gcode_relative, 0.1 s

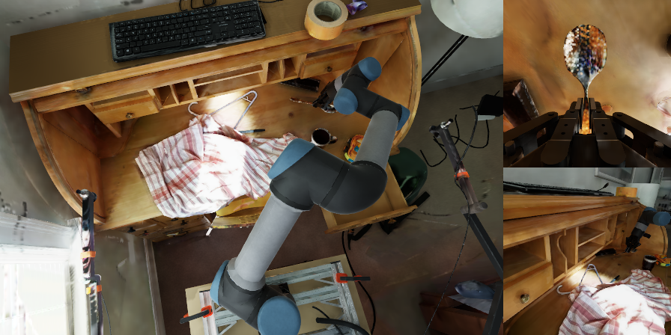R 692 -391 254, 23 34 -91, -82 57 1, 7. Camera 153 36 1260, 32 -9 -94, -26 -96 0

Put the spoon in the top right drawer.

G91 G1 X-4.8 Y1.6 Z3.1 A-0.1 B0.0 C-0.2 S0.0
